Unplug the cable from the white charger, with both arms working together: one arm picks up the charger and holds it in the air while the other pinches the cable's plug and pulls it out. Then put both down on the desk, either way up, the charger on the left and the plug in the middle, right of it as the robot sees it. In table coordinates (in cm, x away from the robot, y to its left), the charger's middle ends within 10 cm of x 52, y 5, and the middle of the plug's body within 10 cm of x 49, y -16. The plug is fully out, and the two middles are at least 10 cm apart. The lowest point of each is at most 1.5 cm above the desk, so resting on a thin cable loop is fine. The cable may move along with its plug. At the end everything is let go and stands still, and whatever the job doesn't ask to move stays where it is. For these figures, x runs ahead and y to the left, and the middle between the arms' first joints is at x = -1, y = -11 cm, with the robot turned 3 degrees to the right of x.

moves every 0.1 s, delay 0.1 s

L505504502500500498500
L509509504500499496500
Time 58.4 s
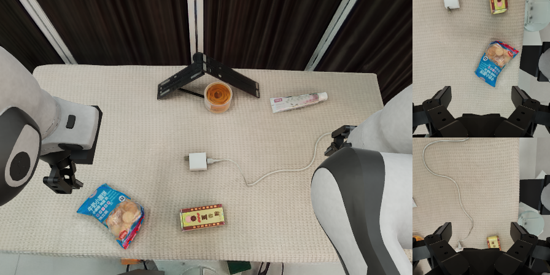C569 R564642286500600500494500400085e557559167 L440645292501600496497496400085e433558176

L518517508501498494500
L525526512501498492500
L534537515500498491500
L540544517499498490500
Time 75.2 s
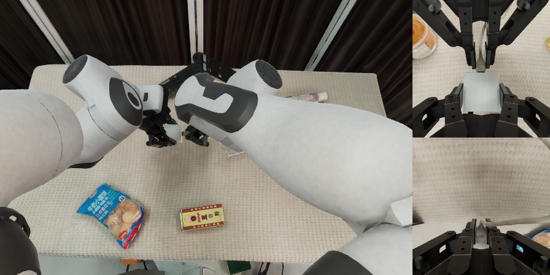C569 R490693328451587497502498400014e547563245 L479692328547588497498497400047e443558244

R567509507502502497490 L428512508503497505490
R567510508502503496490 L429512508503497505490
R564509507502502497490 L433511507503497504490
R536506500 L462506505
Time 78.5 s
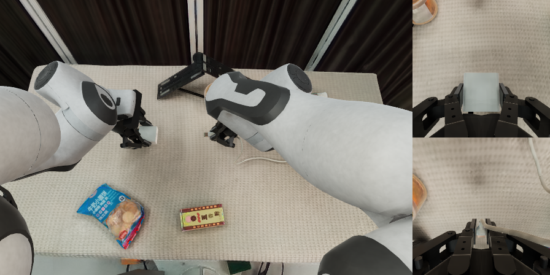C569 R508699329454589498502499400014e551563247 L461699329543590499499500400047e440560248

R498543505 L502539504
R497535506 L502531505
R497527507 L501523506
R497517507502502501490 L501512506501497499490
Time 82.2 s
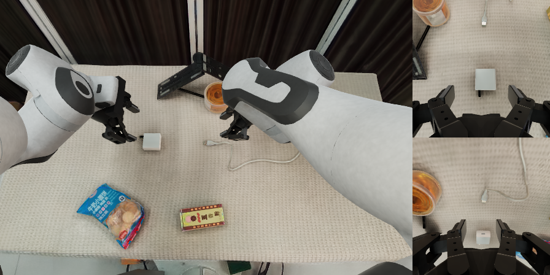C569 R514687332452588500501501400044e554559240 L454687332544590501500501400076e436556241

R503495495 L500495495
R501496497 L500497497
R500498499
hold
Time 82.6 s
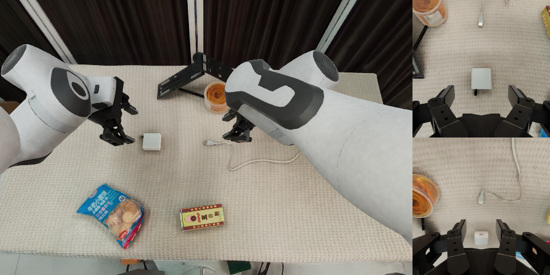C569 R516686330453588500500500400044e555558238 L453685330544590500500500400076e436555238

R499502501 L501502501
R499502501 L501502502
R499502502 L501502502
R499502502 L500502502
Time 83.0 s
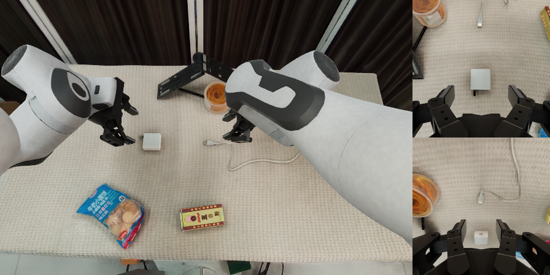C569 R516686330453588500500500400044e555558238 L453685329544590500500500400076e436555238

R499502502 L499502502
R499502502 L499502503
R499502502 L499502502
R499502502 L500502502
R499502502 L500502502
R499502502 L500502502
R499502502 L500502502
R499502502 L500502502
R499501502 L500502502
R499501502 L500502502
R499500503 L500501503
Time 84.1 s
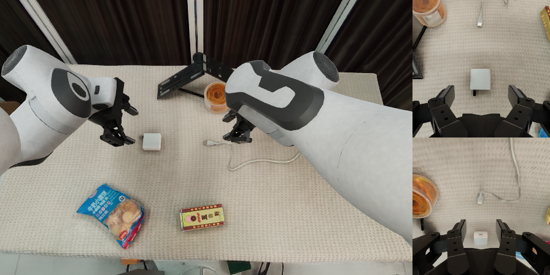C569 R516686330453588500500500400044e555558238 L453685329544590499500500400076e436555238

R499500503 L500501503
R499500502 L500500503
L500500502
hold
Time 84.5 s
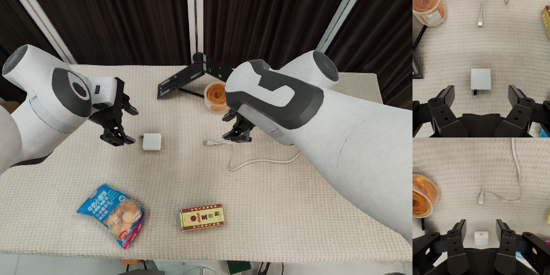C569 R516686330453588500500500400044e555558238 L453686330544590499500499400076e436555239

hold
hold
hold
hold
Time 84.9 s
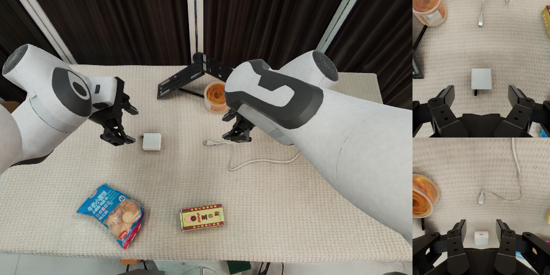C569 R516686330453588500500500400044e555558238 L453686330544590499500500400076e436555239

hold
hold
hold
hold
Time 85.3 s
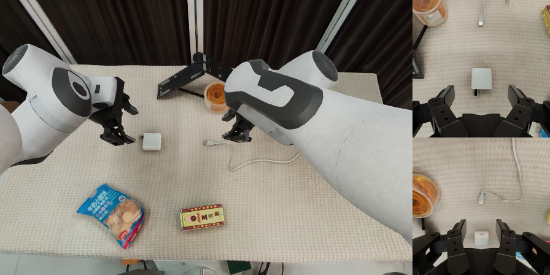C569 R516686330453588500500500400044e554558238 L453686330544590500500500400076e436555239

hold
hold
hold
hold
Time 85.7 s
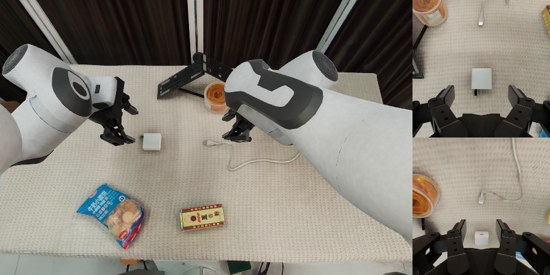C569 R516686330453588500500500400044e554558238 L453686330544590500500500400076e436555239

done
